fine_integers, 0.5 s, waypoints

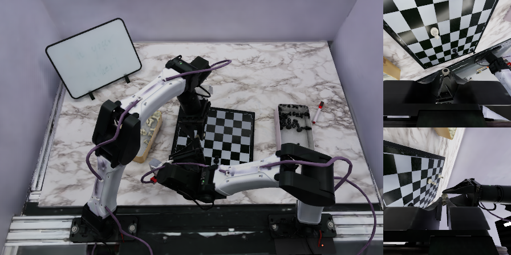R 236 22 117, 91 12 -40, 36 25 90, 13. L 264 13 118, -21 -30 -93, -23 -91 35, 29. Camera -169 45 953, 48 -1 -88, -2 -100 1
23580,2221,11734,12275,17280,9438,1256,26414,1291,11812,27694,-3720,-2408,2900

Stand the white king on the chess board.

23584,2152,11712,12228,17364,9562,0,27319,2837,15160,27667,-3696,-2411,2924
